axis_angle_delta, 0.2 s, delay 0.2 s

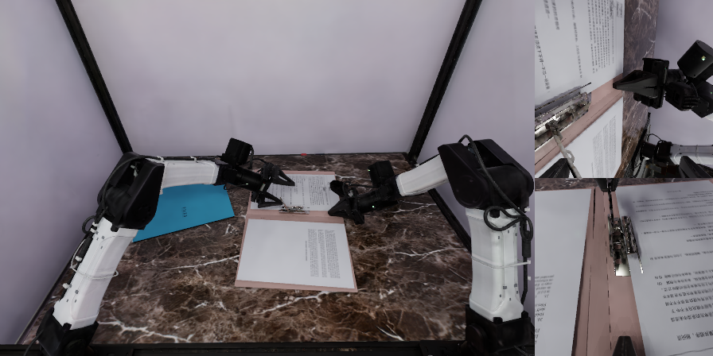R 411 -188 14, 16 83 -53, 98 -20 -1, 0. L 425 -37 89, -5 -91 -41, 1 -42 91, 80. Camera -185 2 657, 77 1 -64, 0 -100 -2

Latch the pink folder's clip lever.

right position: -1.2 -0.7 -2.6; rotation: -0.62 0.75 -0.22 5.2
left position: 0.1 0.3 0.3; rotation: -0.82 -0.56 -0.13 0.5; gripper: 8.0
